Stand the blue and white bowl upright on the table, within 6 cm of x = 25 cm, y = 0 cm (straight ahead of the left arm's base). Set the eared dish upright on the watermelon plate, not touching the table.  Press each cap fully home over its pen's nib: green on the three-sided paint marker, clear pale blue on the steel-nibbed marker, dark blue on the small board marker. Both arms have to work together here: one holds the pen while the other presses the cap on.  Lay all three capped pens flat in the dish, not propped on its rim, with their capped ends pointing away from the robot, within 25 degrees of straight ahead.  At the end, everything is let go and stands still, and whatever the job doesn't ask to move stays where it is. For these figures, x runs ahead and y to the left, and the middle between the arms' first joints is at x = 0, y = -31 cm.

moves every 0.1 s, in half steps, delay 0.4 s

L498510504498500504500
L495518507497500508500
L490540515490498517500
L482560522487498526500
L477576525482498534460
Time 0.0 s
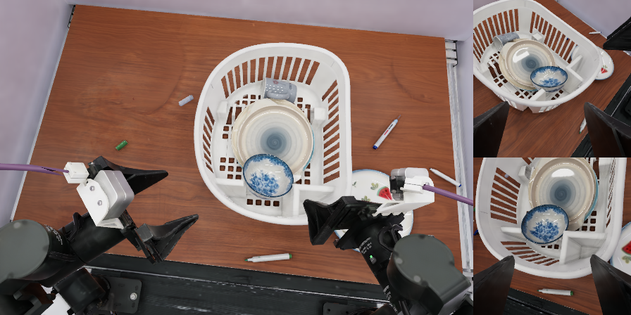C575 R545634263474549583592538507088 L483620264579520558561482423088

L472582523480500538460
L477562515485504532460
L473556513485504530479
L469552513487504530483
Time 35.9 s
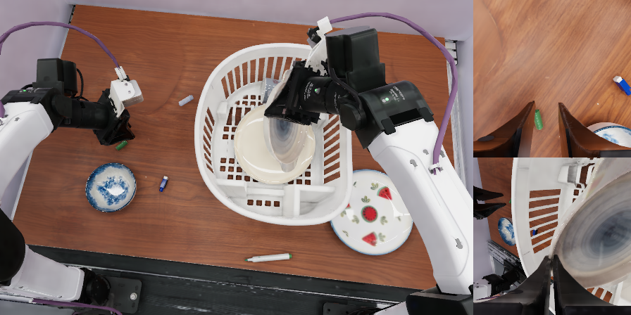C575 R520638308444571544579562501005 L442677311560577523548489413028

R494350483533494529496 L514486537512500503500
R502342484533498529496 L518494540510498503500
R510342483531504529496 L526498550510496503500
R508358485529502527496 L525498546508496503500
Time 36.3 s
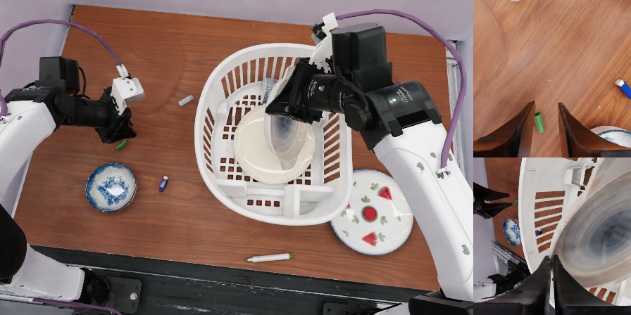C575 R521632307442567547576565501005 L443677314559577525548491413028

R504372483527500523496 L518494536508498501500
R514366478529502523496 L518492540510496501500
R526356477531508525496 L526494552512494501500
R544344475531514527496 L539498562512494503500
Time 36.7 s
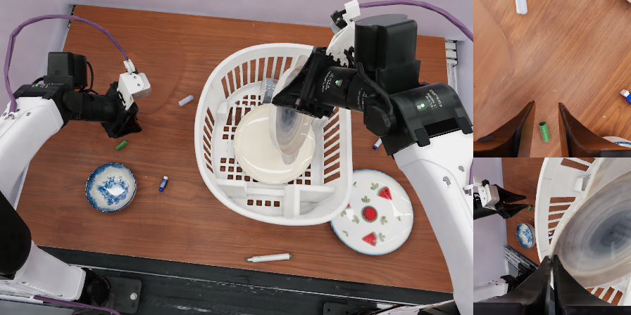C575 R524624308442562552573568500005 L446678317558577525549492413028

R535352474533510523496 L534496553512496503500
R517374472530502519496 L520492540510496503500
R521384472528504517496 L519490544512494501500
R537386472528512515496 L528492553514492500500
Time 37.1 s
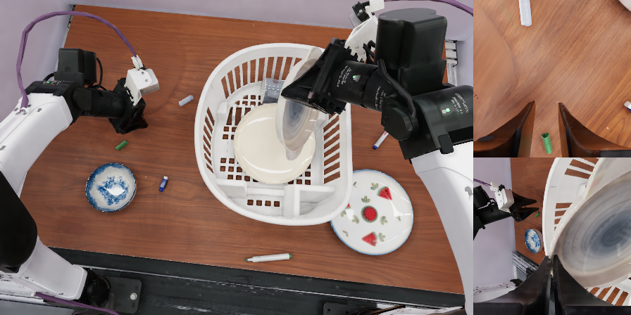C575 R528617308443559558570571496005 L450679320558577527550492414028

R557378470528520515496 L541494564514492500500
R577374465532526513496 L553496565516492502500
R584380463531530511496 L554494569516490502500
R578394463529528509496 L550492567518488502500
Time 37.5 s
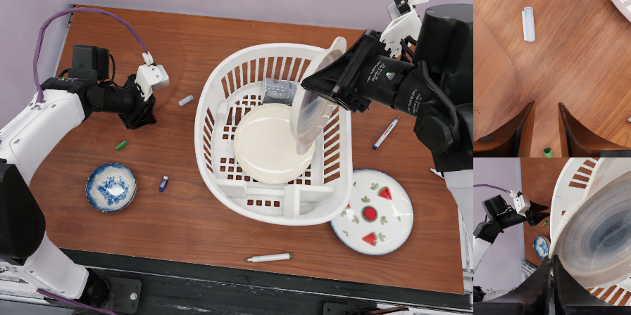C575 R534610308446554564567574494005 L453681324557577529552494415028

R578420463523530508496 L544490568518486500500
R580442463517530504496 L541488564518486500500
R575454466514528502496 L537484560518488500500
R576460463514530500496 L530482555516490498500
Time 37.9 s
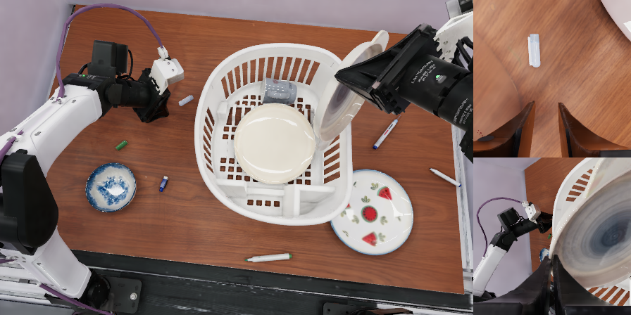C575 R547599305457548576563576488005 L461683329555577532553496416028

R576462461514530498496 L525480548516492498500
R568464462516528498496 L519480542514492498500
R570468460514530496496 L512480537514494500500
R570476460512530497496 L511480531514496500500
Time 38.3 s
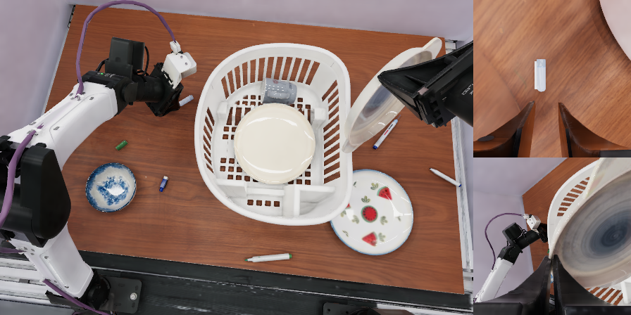C575 R561598302471549582561576476005 L467684334554576536557499418028

R562480463512528497496 L509480529512498501500
R564490461510530497496 L507482527512498499500
R564498459508530495496 L507482525512498499500
R558496461508528495496 L507482525512498499500
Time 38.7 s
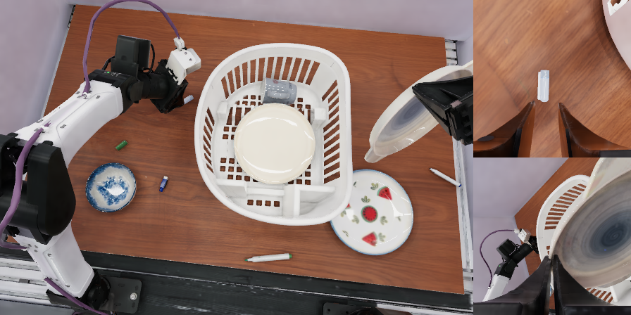C575 R575600297489552585556574463005 L468684336553576539559500419028

R558502459506528495496 L506484521510498499500
R556508460504530496496 L506486517508500499500
R550512462504528496496 L503492510
R548522461500528496496
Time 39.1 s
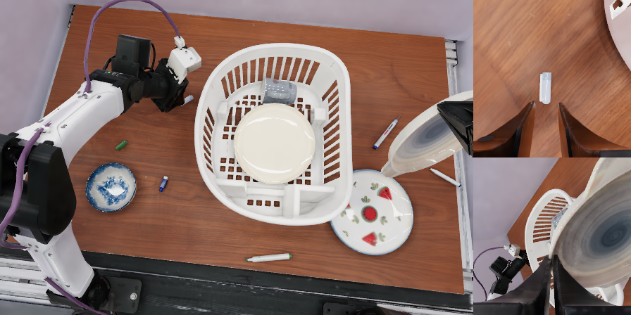C575 R584605292502556583551571451005 L468684338552575540560501420028

R546528461498528498496
R540528463498528498496 L498504496
R536538464496528500496 L498504496
R530544464494528501496 L498504496
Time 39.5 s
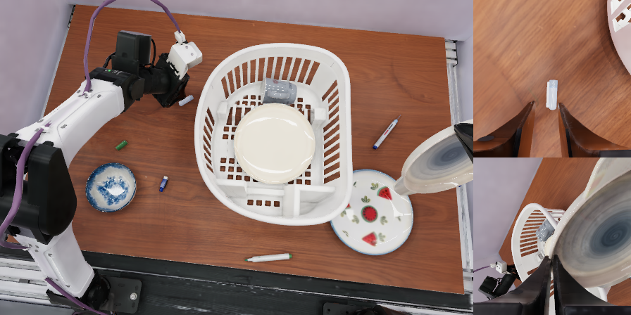C575 R594612285516562577542566438005 L469682340553573544560504420028

R527544467496526502496 L500504496
R519552470494528505496 L500504496
R511558473495528509496 L498504496
R506558477495526509496 L500504496
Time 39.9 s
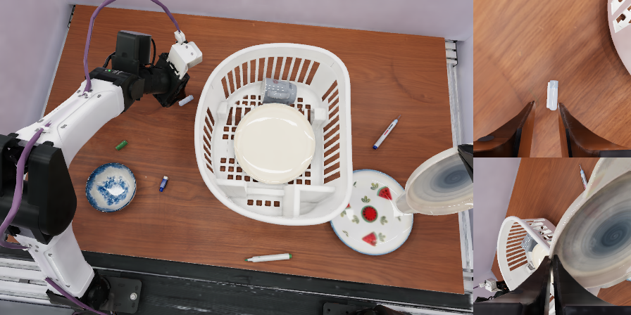C575 R599621280524568569534561428005 L469682340553573544560504420028

R492560485495524511496 L500504496
R481560492495522513496 L500504496
R474558497498520514496 L500504496
R478536502503516510496 L500504496
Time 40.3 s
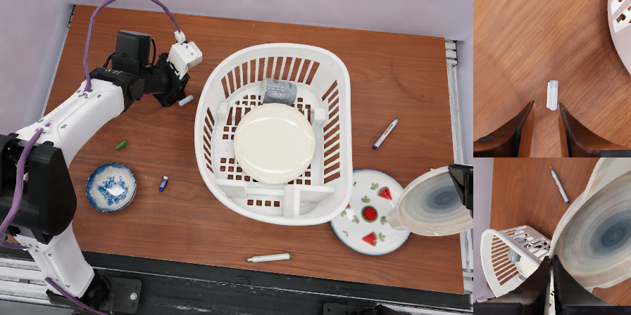C575 R601635274530577556519553417005 L469682340553573544560504420028

R481528508505514510496 L500504496
R481520512505512508496 L500504496
R477522513505510508496 L500504496
R477526509503508508496 L500504496
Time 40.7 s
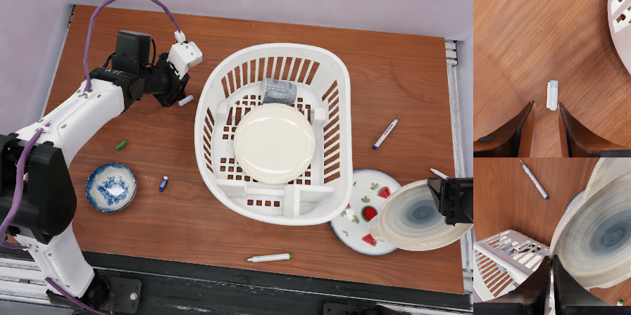C575 R597645271528583548508548412005 L469682340553573544560504420028

R481528508501506508496 L500504496
R485522506501506506496 L500504496
R487518507502504504496 L500502498
R485516508502504504496
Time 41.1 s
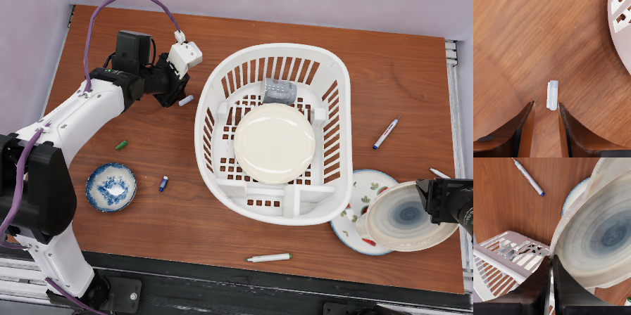C575 R594648272527584547503548412005 L469682340553573544560504420028

R483516508
R483516506501502506496
R487514505
R490510503
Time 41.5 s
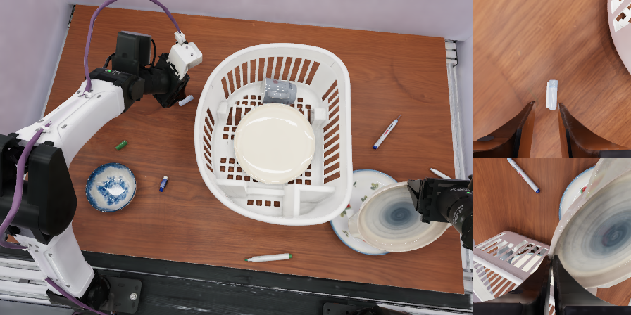C575 R593651272526585545499547412005 L469682340553573543560504420028

R490508503
R492506503
R492506501
R490506501
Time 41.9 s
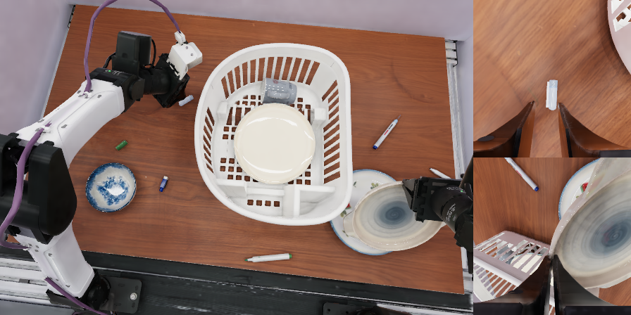C575 R592653273526586544498546411005 L469682340553573543560504420028

R490504501
R492500501
R496496502
hold
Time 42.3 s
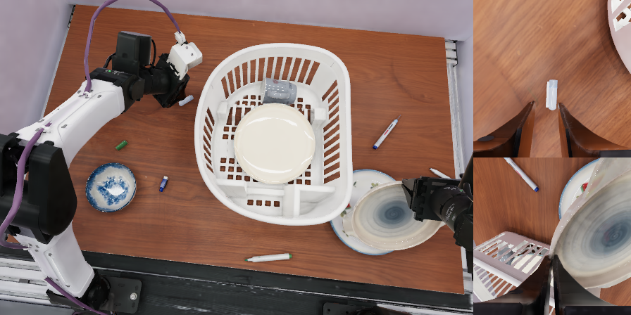C575 R591654273525586544497546411005 L469682340553573543560504420028

hold
hold
hold
R496504502498498502496
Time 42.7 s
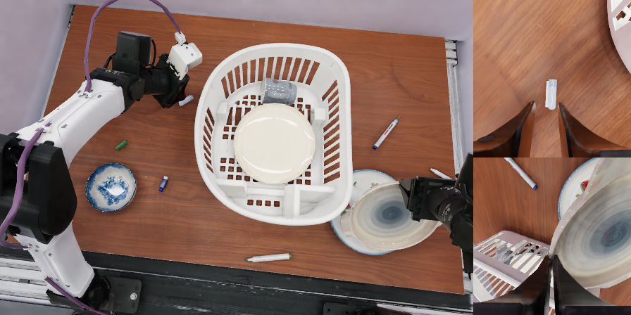C575 R591654273525586545497547412005 L469682340553574543560504420028

R495510507494498505496
R488524517485494508496
R483540528475492511496
R478552539464490516496
R475552545460488516496
R477552543455490515496
R477558533451490513496
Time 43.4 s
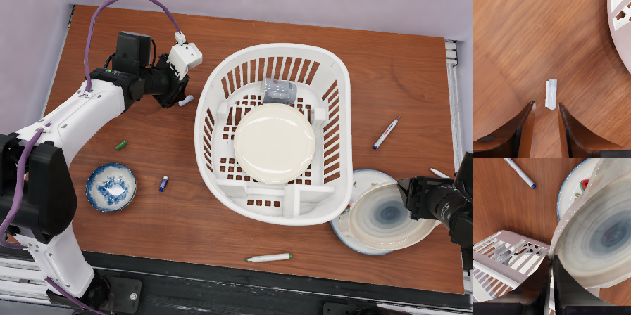C575 R590658274522589540497541409005 L469682340553574543560504420028

R482566518447494510496
R486570504440496507496
R491570491438498505496
R494572483434500501496
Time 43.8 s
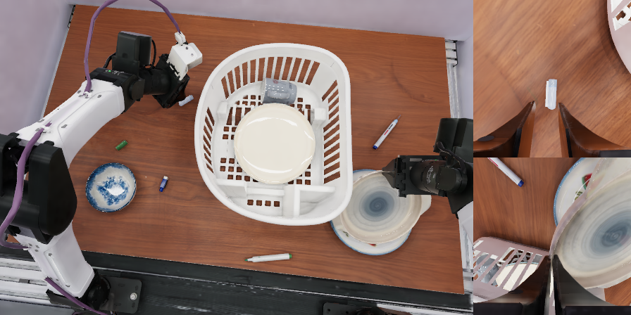C575 R587669285514597522500522402005 L469682340553574543560504420028

R495570474436502501496
R497566468437502499496
R496556462443502498496
R497544458448502500496
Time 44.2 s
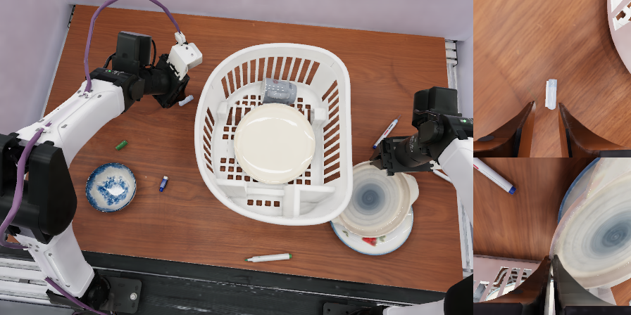C575 R586678291512599503502503400005 L469682340553573543560504420028

R497532454456502499496
R497532452460502500496
R497530452466502500496
R497528454470502499496
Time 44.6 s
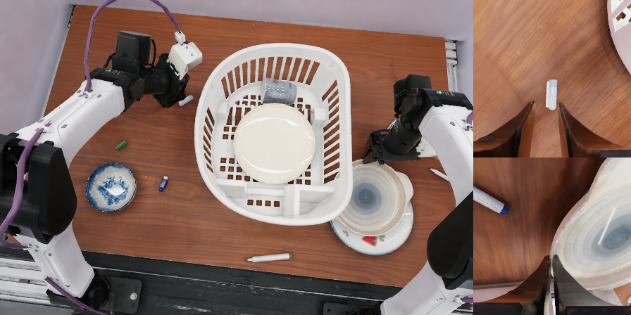C575 R586685293512598485502484401005 L469682340553573543560504420028

R497528452470502499524
R497528452472502499524
R497526454472502499521
R497518456474500499500
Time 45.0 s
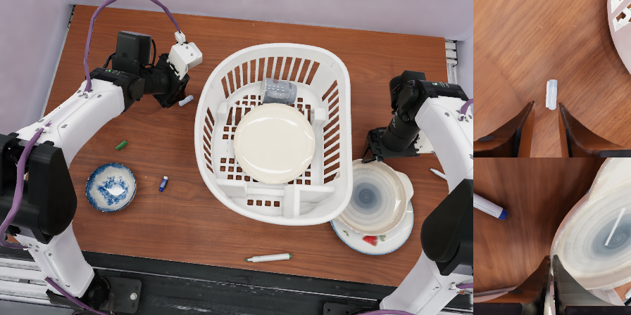C575 R586686293512597480502480402006 L469682340553573543560504420028

R497512458476500499500
R500510462480498498500
R501506472484498500500
R502496486494498499500
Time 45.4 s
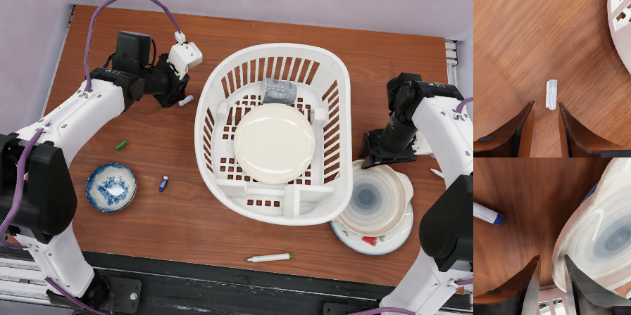C575 R586688292511597477500477403028 L469682340553573543560504420028

R502486496
R500468504510498499500
R501452510514496498500
R507438523522488498500
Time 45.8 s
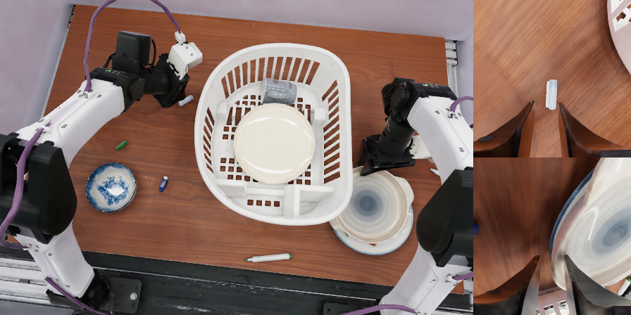C575 R585690288512594468501468405028 L469682340553573543560504420028

R514424535528482497500
R528418553532468497500
R540418570536458498500
R551428579536450500500
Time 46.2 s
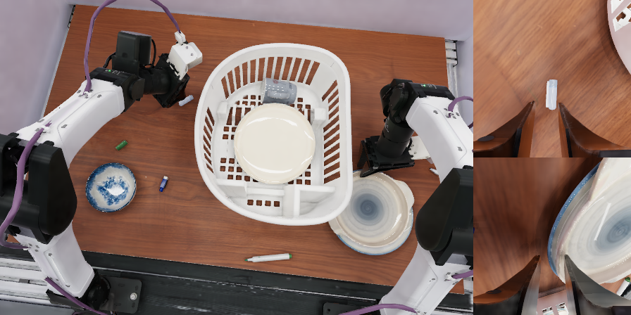C575 R585690287512594468501468405028 L469682340553573543560504420028

R559440576534446500500
R565454575532444502500
R571464575532442502500
R567474577530440503500
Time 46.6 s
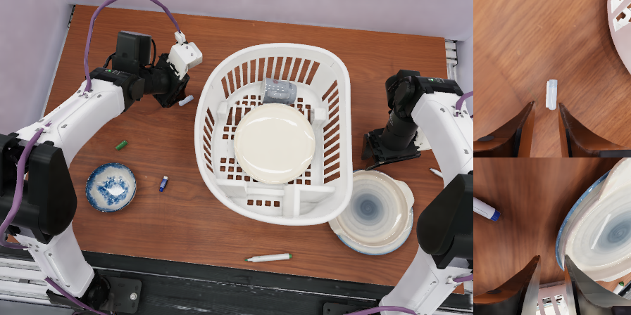C575 R588684293516596479516476404028 L469682340553573543560504420028

R563486578530438503500
R543488566525452503500
R535488565526456503500
R531484565527460505500
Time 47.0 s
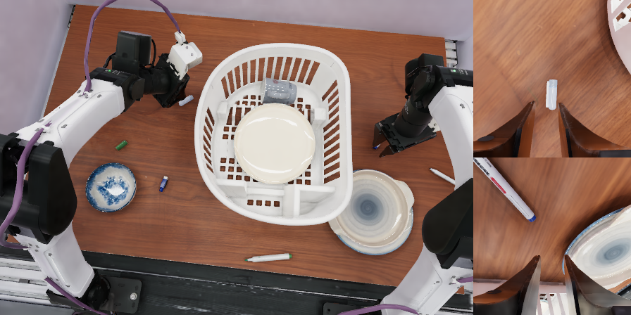C575 R596680300518598492539485409028 L469682340553573543560504420028

R532482569529460505500
R527480561527470505500
R524480556526474503500
R520480552525478503500
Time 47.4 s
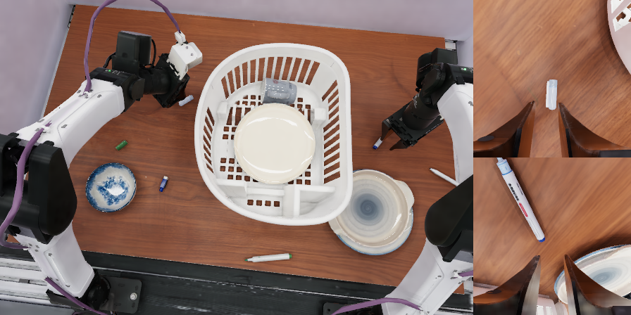C575 R601683305517599499557489419028 L469682340553573543560504420028

R518478554526478503500
R520480556526480503500
R520478552525482503500
R520478554525482503500
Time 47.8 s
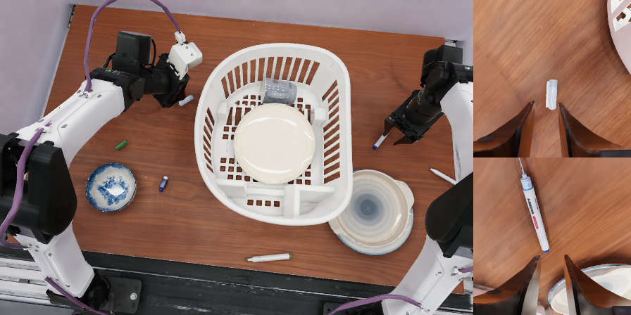C575 R603684309515599504567493426028 L469682340553573543560504420028

R520476556526482503500
R518476550524486501500
R515474545524490501500
R515472541522494502500
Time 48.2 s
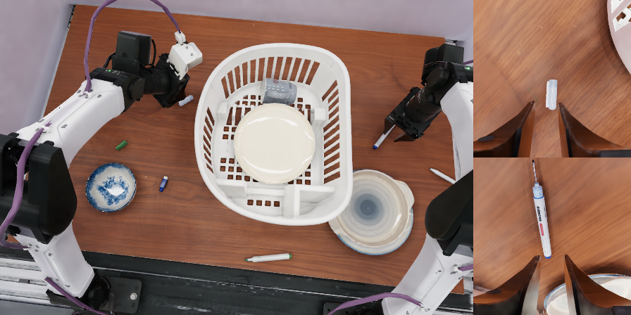C575 R604685311514599507572495431028 L469682340553573543560504420028

R515470541522494502500
R512472537520496502500
R512472537520496502500
R512472533518498502500
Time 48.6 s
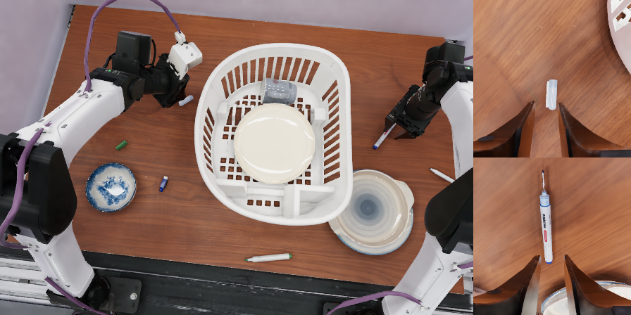C575 R604686313514599510575496434028 L469682340553573543560504420028

R509476525514498500500
R504480516510498501500
R501486508
R498488502
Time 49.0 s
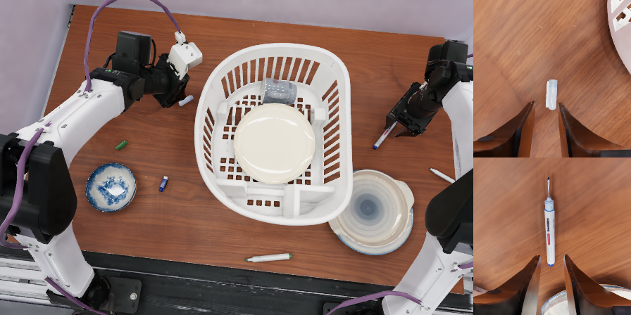C575 R605685316512598514576500435028 L469682340553573543560504420028

R500488500
R500488498
R500488498
R500490498
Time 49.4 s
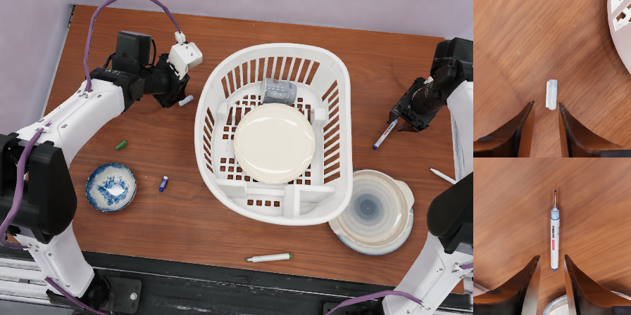C575 R606684318511598518576503435028 L469682340553573543560504420028

R500490498
R500490498
R500494498
hold
R500504496
R500506496
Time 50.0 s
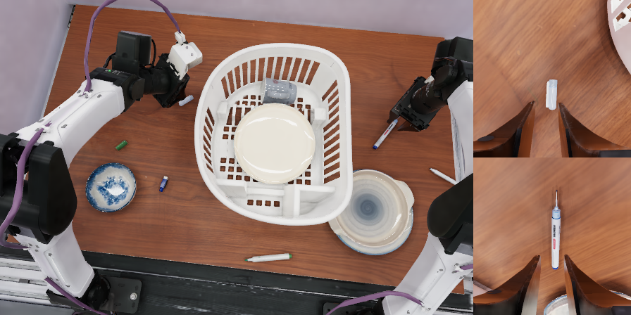C575 R606682318512597520576504435028 L469682340553573543560504420028

R500506496
R500506496
R500506496
R500506496
R499524494494502501500 L502520498496502502500
R501540494490502501500 L502534498492504503500
R501550492488502501500 L504546498490504503500
R501556492488504501500 L504542496492506503500
R501564492486504502500 L503534494492506503500
R501568492486504502500 L504522496496506500500
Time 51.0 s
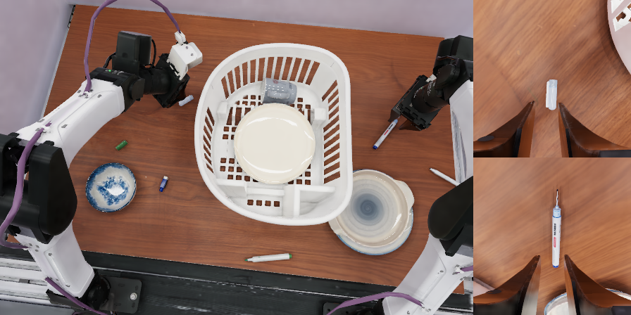C575 R606682318512597520576504435028 L469683340552574542560503420028

R501568492486504502500 L504518496496506500500
R501564494488504501500 L503520494496506500500
R502558496488504501500 L504518496496506500500
R502556498490504501500 L504518496496506500500
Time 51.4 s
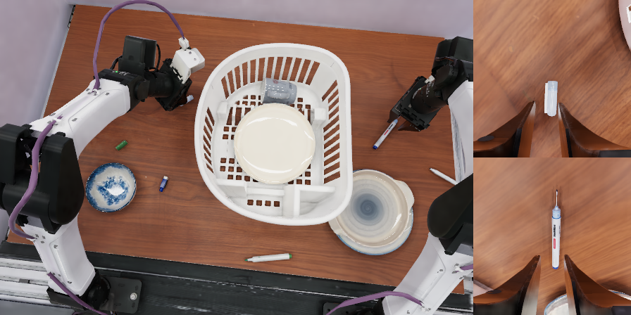C575 R606684318511598518576503435028 L469689340552576539559501419028

R504558498490504501500 L504518496496506500500
R504550500492504501500 L503512494496506498500
R504542502492504501500 L503510494496506498500
R504538502494504501500 L503510492496504498500
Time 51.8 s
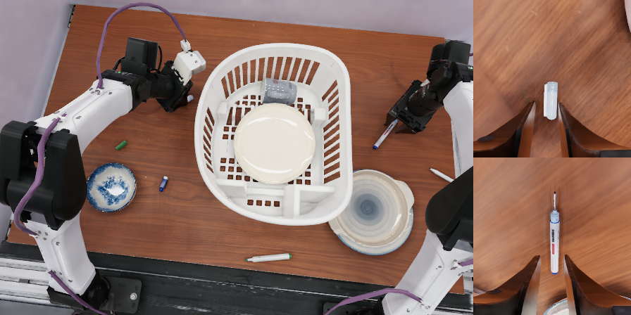C575 R606688317511598515576502435028 L469692340551577537558501419028

R504536502494502501500 L501510490494504501500
R504534500494502501500 L501510490494504501500
R504534500494502501500 L501510490494504501500
R504530500 L499510490
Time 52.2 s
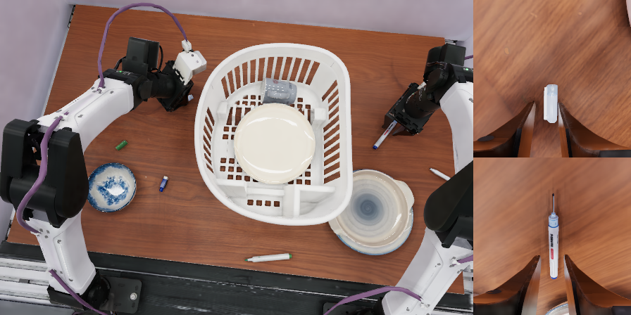C575 R606690317510599514575501434028 L469692341552577537557501418028

R504520500 L499510490
R504504502 L499510490
R504498502 L499510492
L497510492
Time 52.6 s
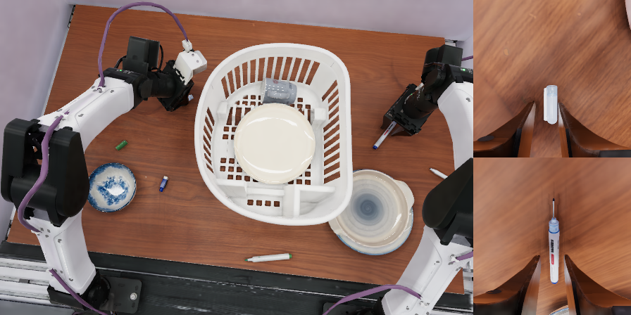C575 R606693317510599511575500434028 L470692341553577536557500418028

L497510492
L497510492
L497510492
L497510492
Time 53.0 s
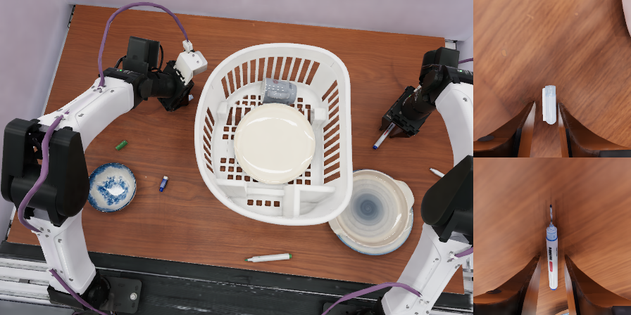C575 R606694317510599511575500434028 L470692340553577536556500417028

L497510492
L497508492
L497508492
L497508494
R500502500 L497506494
R500504500 L497502494
R500504500 L497502494
R498504500 L497502494
R498504498 L497502494
R498504496 L497502494
R498504496498500500472 L497502494498500500473
R498504496498500500472 L497502494498498500473
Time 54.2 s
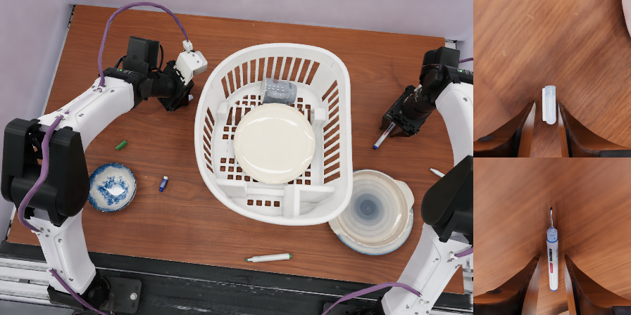C575 R606694317510599511575500434028 L470692340553577536556500417028

R498504496498500500482 L497502494498498500483
R498504496498500500492 L496502496498498502487
R498504496498500500492 L496502496498498502487
R498504496498500500492 L496502496498498502487
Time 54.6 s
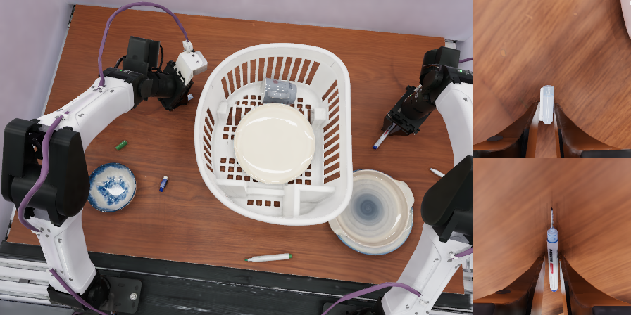C575 R606694317510599512575500434010 L470692340554577535555499417014

R498498496500500500492 L496494496500498502490
R498492496 L496486496502498502490
R493474495504498500492 L489466495506502499490
R489456493506494499492 L483444494512506499490
R474430487508486501492 L474414487520516498490
R464404480508478503492 L468384485528524495490
R444378470509468505492 L466350488540532494490
R447392476509470507492 L481354510543528491490
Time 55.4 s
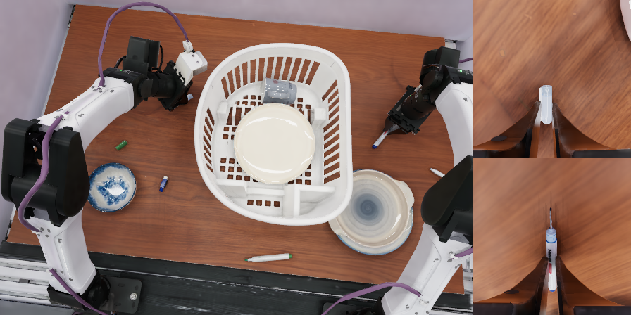C575 R606694317510599511575500433010 L470692338554577533554499416014

R432394463505462510492 L489340507549534491490
R428400448502458514492 L507340493551540490490
R422398428496452519492 L515338470553546492490
R435412441498462516492 L514360480546534493490
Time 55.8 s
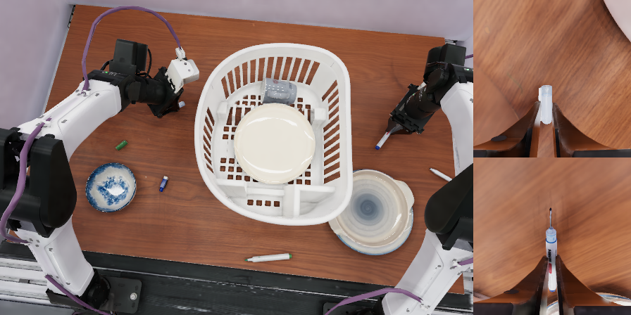C575 R603682315510598516580502440010 L464683333557576531545502411014

R435404435500460518492 L529354471549536493490
R432404427500458520492 L542356463550540495490
R420402410499452524492 L562358437550546497490
R431418425500460522492 L557376454544538495490
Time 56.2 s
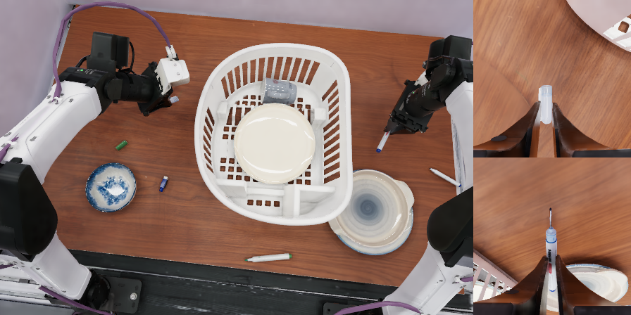C575 R596673310503599516588505452010 L464670328564571530531512406014

R429416421501460524492 L568374444546540493490
R433426425500462522492 L563392447542536493490
R429434419499462524492 L564404439540536496490
R427434417501462524492 L569400436542536495490
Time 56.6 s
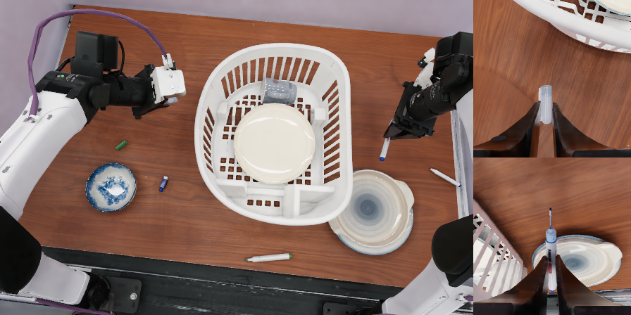C575 R589662302494599515594511467010 L469657320568567528515525404014

R438444434502470522492 L554410456538528494490
R440446434502470522492 L550416456535526492490
R436450433502470522492 L549422454536526494490
R429450425503466524492 L560424441536530494490
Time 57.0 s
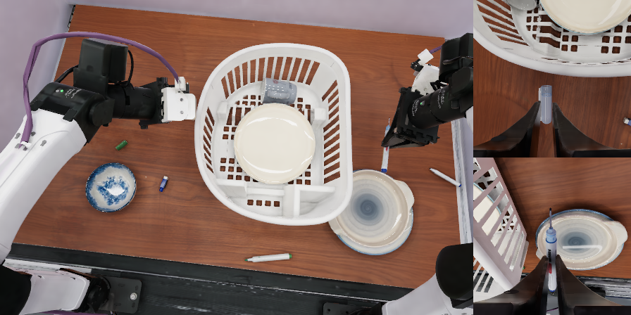C575 R582654293484598514596518481010 L479649309573565522497536407014

R437456436502472522492 L552426456533524492490
R437454435504470522492 L548426457535524492490
R434458431505470524492 L548432457535524492490
R425460422503466526492 L556434446538528494490
